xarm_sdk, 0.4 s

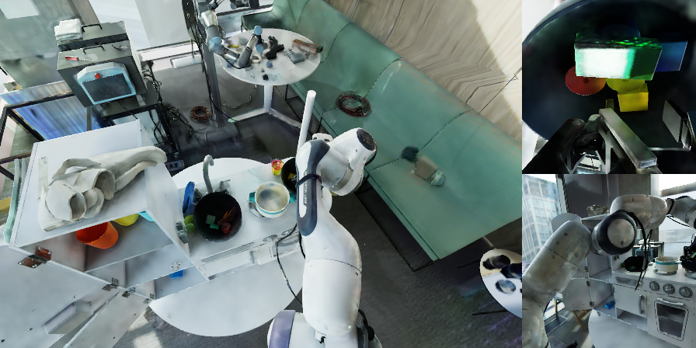R 738 -315 523, 37 29 -88, -58 81 2, 52. Camera 298 -18 1284, 53 -19 -82, -33 -94 0
arm.set_servo_cartesian([737.9, -314.9, 522.7, 178.7, 28.0, -144.9])
arm.set_gripper_position(501)

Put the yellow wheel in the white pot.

arm.set_servo_cartesian([748.6, -310.9, 501.3, 179.9, 27.9, -145.2])
arm.set_gripper_position(498)
